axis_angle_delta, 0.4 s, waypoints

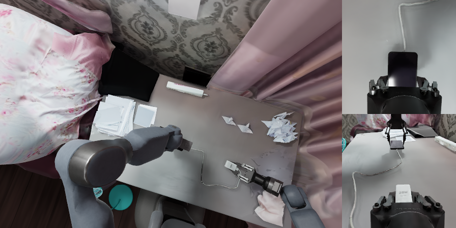R 374 -215 40, 16 84 -52, 98 -19 0, 37. L 417 123 37, -1 -7 -100, -99 12 0, 70. Camera 398 140 1021, 17 5 -99, 27 -96 0

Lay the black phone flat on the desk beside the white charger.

right position: 2.6 5.0 0.1; rotation: -0.09 0.00 1.00 2.7; gripper: 0.0
left position: 0.0 0.0 -1.7; rotation: 0.99 -0.11 -0.05 0.1; gripper: 2.9
